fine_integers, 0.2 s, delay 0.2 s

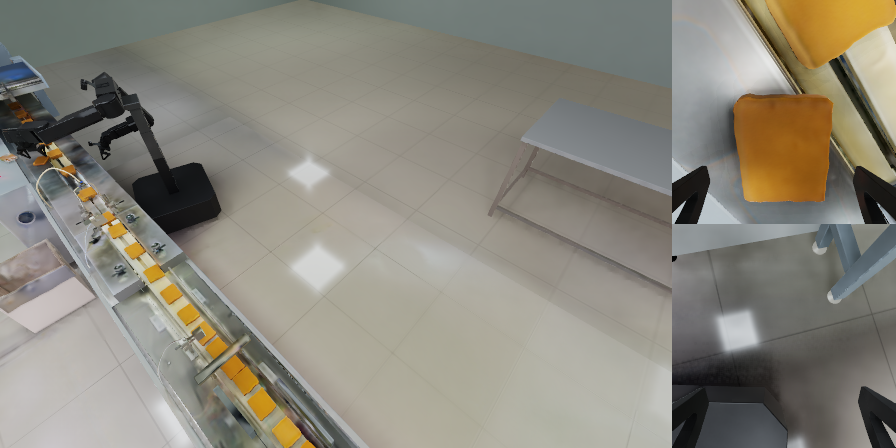R 382 -257 -192, 54 -6 -84, 6 -99 11, 99. L 653 65 84, -4 -11 -99, -95 31 0, 93. Base. Camera -158 2569 1303, -34 -60 -72, -87 50 0
38181,-25719,-19204,29280,1297,8600,9887,65295,6540,8434,17956,-24627,987,9304,0,0,0

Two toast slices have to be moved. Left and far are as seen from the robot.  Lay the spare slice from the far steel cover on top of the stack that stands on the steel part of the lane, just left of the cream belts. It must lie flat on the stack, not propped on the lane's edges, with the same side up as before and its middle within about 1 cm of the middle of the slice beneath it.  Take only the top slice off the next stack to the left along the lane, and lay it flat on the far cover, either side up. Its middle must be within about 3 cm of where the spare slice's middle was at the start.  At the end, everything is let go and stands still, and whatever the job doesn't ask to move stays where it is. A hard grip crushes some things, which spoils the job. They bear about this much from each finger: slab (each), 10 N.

38206,-25717,-19198,29266,1275,8618,9887,65067,6503,6683,17881,-24680,949,9237,0,0,0
